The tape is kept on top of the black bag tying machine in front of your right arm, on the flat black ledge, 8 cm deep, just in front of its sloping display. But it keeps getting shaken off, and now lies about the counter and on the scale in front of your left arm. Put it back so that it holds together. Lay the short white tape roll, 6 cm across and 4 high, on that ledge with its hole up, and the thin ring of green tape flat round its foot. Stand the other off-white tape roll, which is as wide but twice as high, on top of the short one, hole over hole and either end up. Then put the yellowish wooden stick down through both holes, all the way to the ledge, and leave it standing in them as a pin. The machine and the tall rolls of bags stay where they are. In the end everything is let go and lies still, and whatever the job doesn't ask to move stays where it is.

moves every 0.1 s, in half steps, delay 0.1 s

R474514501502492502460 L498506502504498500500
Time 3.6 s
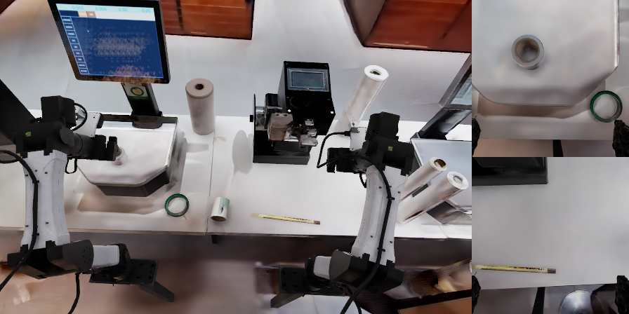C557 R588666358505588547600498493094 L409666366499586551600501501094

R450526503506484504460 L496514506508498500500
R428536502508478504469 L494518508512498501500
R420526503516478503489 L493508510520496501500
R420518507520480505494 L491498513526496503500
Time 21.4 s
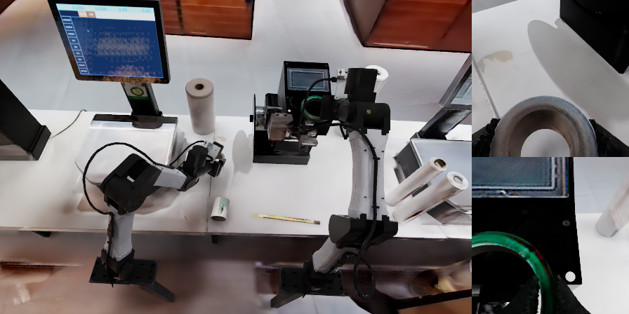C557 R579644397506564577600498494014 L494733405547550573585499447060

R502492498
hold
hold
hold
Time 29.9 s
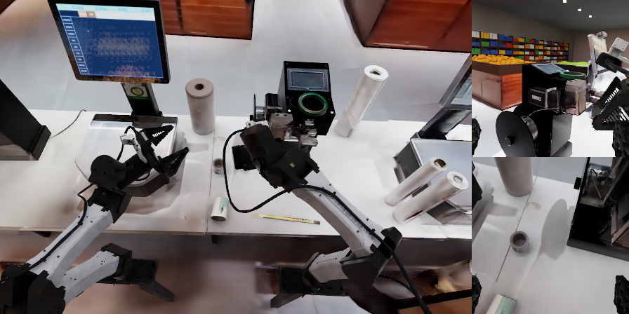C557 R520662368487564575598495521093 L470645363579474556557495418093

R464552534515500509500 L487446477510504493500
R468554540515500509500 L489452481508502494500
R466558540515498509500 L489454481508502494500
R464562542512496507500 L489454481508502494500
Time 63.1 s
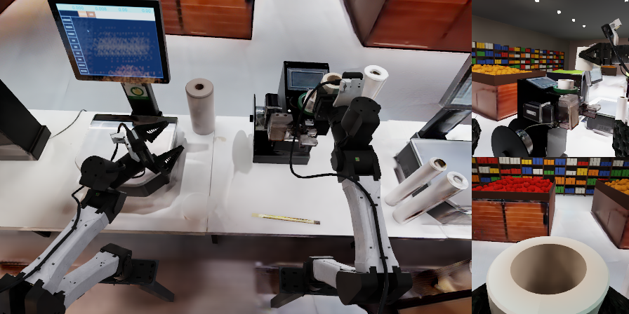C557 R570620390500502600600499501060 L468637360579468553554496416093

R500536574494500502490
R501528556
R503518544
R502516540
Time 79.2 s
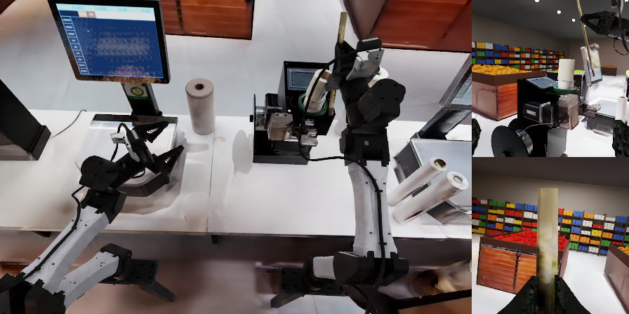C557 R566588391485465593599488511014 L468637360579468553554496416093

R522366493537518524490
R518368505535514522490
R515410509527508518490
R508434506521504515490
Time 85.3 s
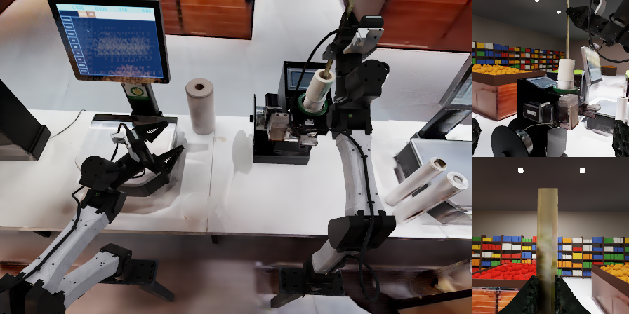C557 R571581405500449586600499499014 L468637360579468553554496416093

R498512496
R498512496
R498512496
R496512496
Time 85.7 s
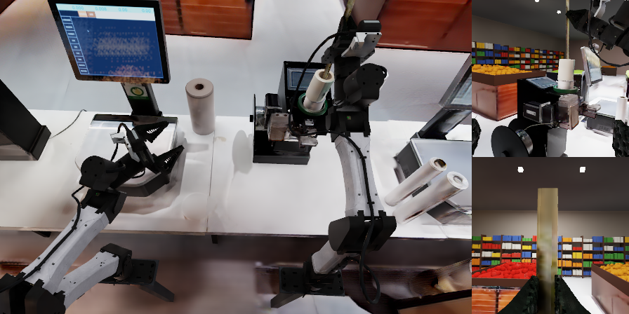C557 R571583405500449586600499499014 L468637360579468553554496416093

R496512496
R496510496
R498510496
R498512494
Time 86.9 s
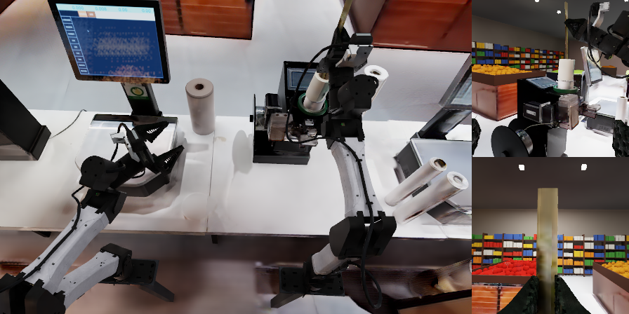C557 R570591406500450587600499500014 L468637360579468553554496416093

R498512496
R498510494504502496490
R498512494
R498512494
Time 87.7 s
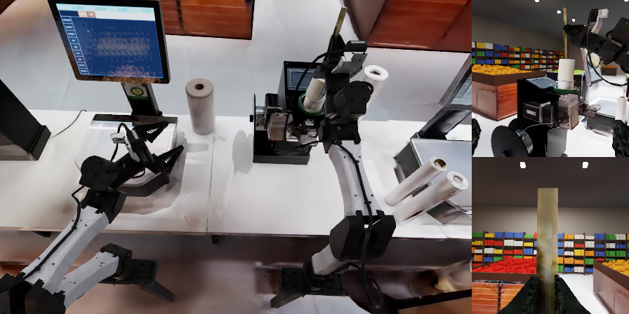C557 R569596407499451587600499500014 L468637360579468553554496416093

R500512494
R500512494
R500510494
R500512494
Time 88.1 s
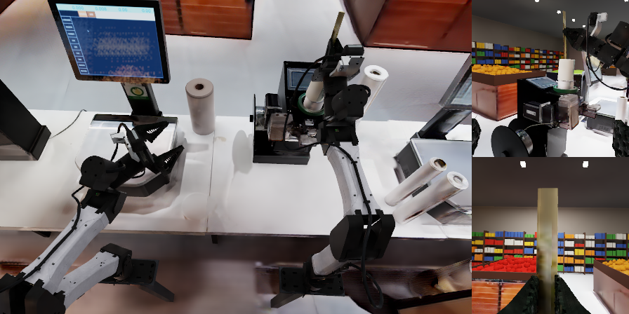C557 R569598407499451587600499501014 L468637360579468553554496416093

R500514494504502496490
R500512492
R500512494
R500512492
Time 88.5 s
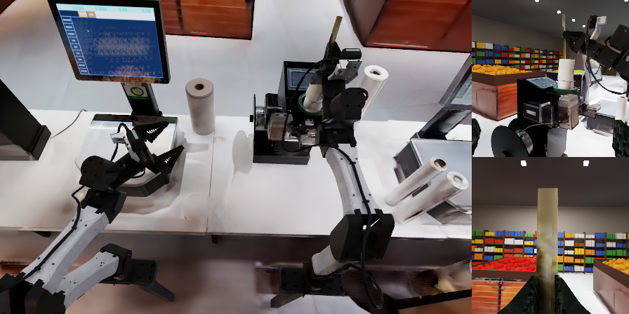C557 R568601407499451587600498501014 L468637360579468553554496416093

R500510492
R500510494
R500510492
R500514492
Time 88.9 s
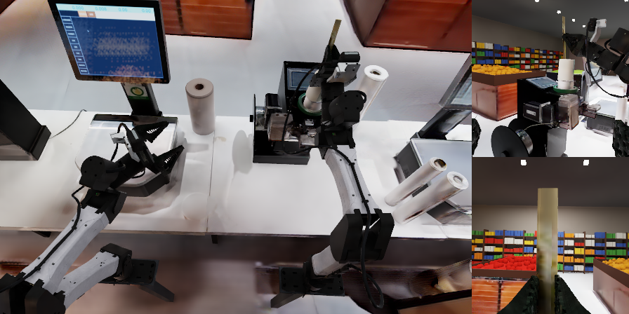C557 R568603407499451587600498501014 L468637360579468553554496416093

R500516492
R500510494
R500510496
R500508498
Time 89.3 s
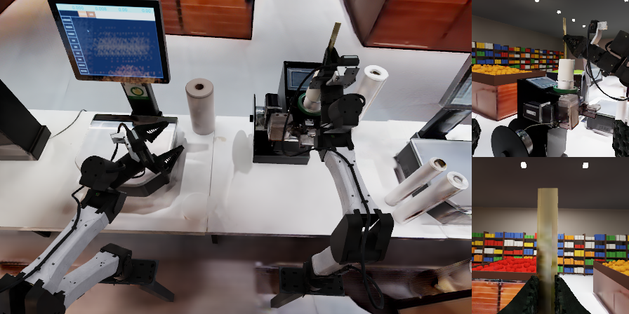C557 R568604406499450586600498500014 L468637360579468553554496416093

R498510500
R500510500
R500510500
R500508500
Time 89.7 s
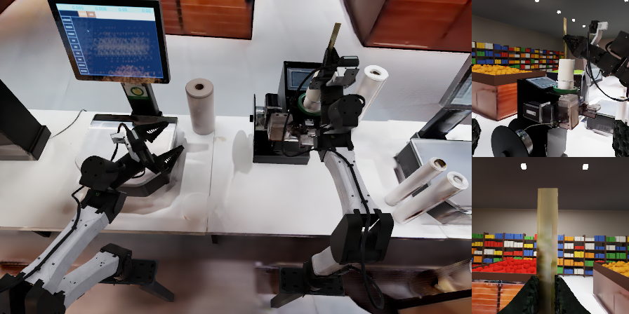C557 R568604406499449586600498500014 L468637360579468553554496416093

R500508502
R500508504
R500508506
R500508506
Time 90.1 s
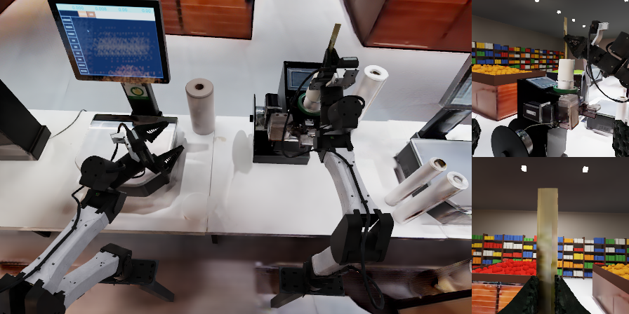C557 R568604405499448585600497500014 L468637360579468553554496416093

R500508506
R500508506
R500508504
R500508504
R500508504
R500508504
R500508504
R500508504
R500506504
R500506504
R500506506
R500506504
R500506504
R500506504
R500506504496500500540
R500506504496500500540
R500502502498500500540
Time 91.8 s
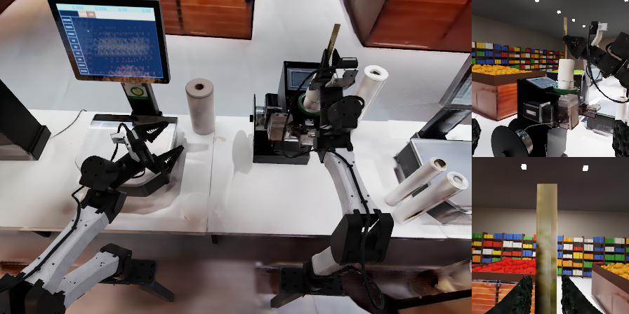C557 R568606406499450587600497500037 L468637360579468553554496416093

R500486494506500502523
R499478490508500502517
R499480490508500502507
R501478490508500502500
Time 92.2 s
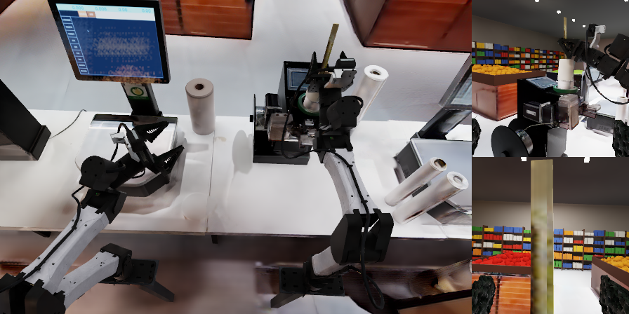C557 R568608407499453588600497500073 L468637360579468553554496416093

R499480490508500502500
R499480490508500502500
R502480468508500502500
R503482444
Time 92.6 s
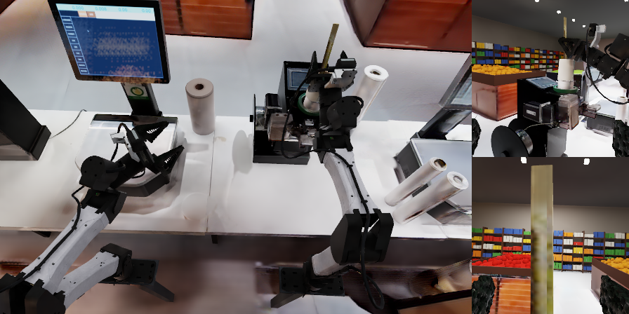C557 R568607407499451587600497500074 L468637360579468553554496416093

R504486422
R503484410
R502490438
R501502452
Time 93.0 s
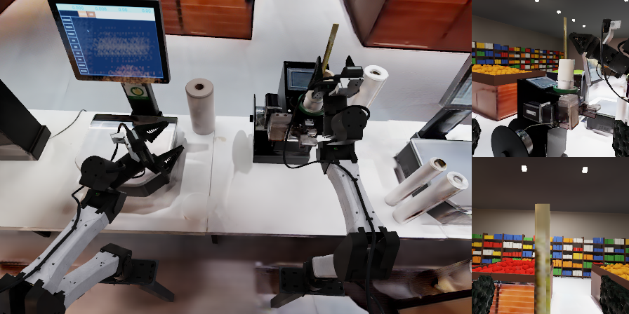C557 R569603395499447585600497500074 L468637360579468553554496416093

R500520468492500500500
R500530472488500501500
R501524480490500501500
R499522482490500501500
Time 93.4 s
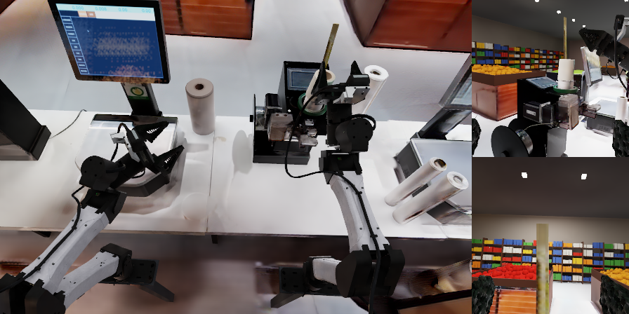C557 R569601387499445584600497500074 L468637360579468553554496416093

R499526488488500501500
R500532492486500499500
R500528492488500499500
R500528492488500501500
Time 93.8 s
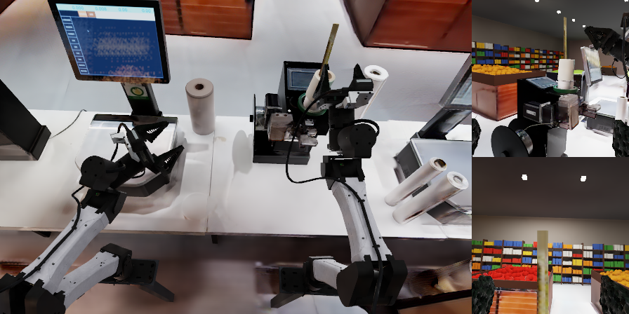C557 R569600383499445583600497500074 L468637360579468553554496416093

R500528492488500501500
R500530492488500501500
R500528496488500501500
R498530504488500501500
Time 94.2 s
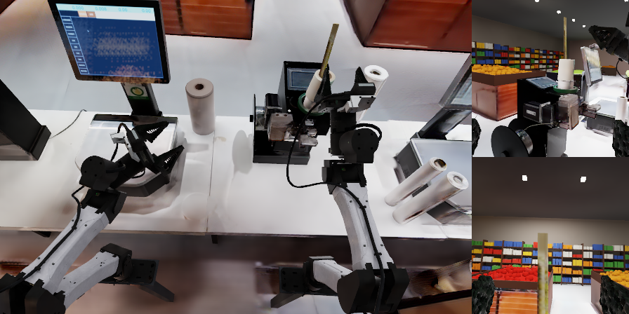C557 R569600380499444583600497499074 L468637360579468553554496416093

R499530510488500501500
R499532514486500499500
R499532512486500501500
R499530512488500501500
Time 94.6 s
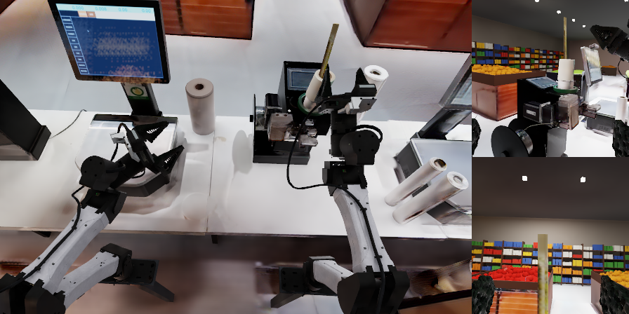C557 R569600379499445583600497500074 L468637360579468553554496416093

R499524510490500501500
R498516506494500500500
R500506502
hold
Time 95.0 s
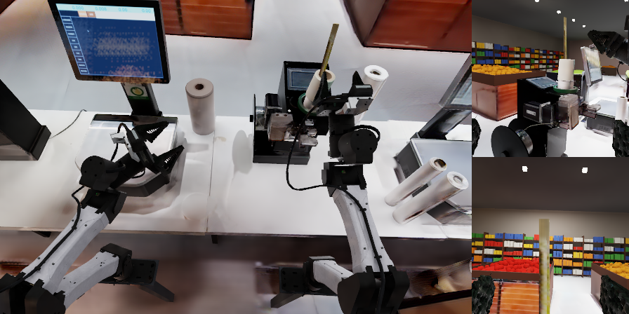C557 R569604381498449586600497500074 L468637360579468553554496416093

R502496498
R502496496
R502496498
R500496498
hold
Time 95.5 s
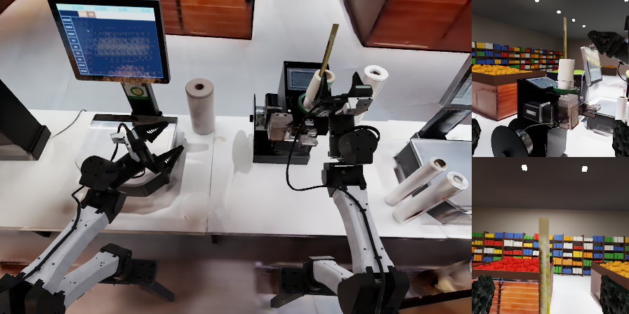C557 R569604381499449586600497500074 L468637360579468553554496416093

hold
hold
hold
hold
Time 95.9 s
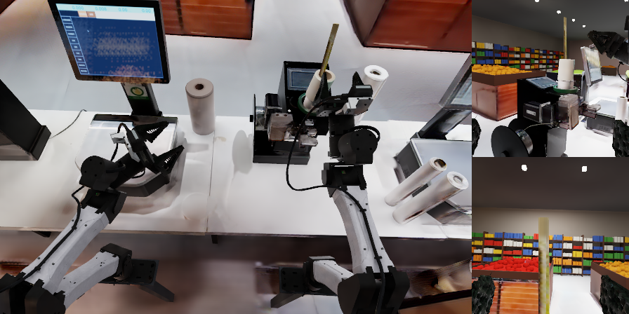C557 R569604381499449586600497500074 L468637360579468553554496416093

hold
hold
hold
hold
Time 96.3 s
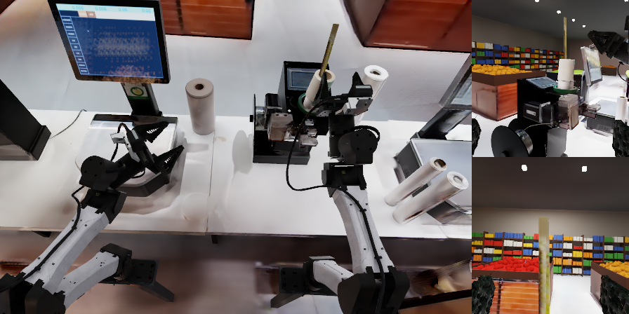C557 R569604381499449586600497500074 L468637360579468553554496416093

hold
hold
hold
hold
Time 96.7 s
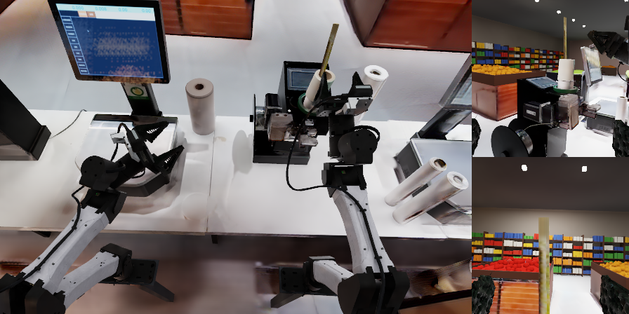C557 R569604381499449586600497500074 L468637360579468553554496416093

done
